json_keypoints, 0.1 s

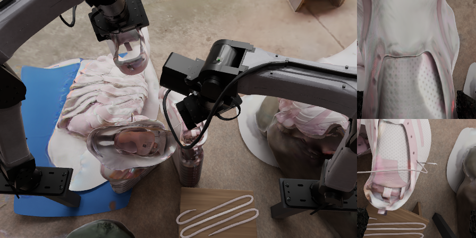R 166 -76 511, 30 -3 -95, 46 -87 17, 93. L 350 149 591, 43 6 -90, 36 -92 11, 82. Camera -161 -20 1085, 46 2 -89, 5 -100 0
{"right": {"points": [130.1, -72.8, 625.1, 139.8, -27.2, 501.0, 191.7, -125.7, 520.2]}, "left": {"points": [299.2, 141.9, 699.1, 369.0, 101.5, 596.6, 331.8, 196.0, 585.0]}}

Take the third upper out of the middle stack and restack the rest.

{"right": {"points": [130.4, -48.5, 627.7, 146.1, 0.1, 505.1, 195.7, -100.7, 524.4]}, "left": {"points": [297.3, 154.6, 725.2, 369.8, 107.5, 629.1, 338.6, 196.8, 610.2]}}
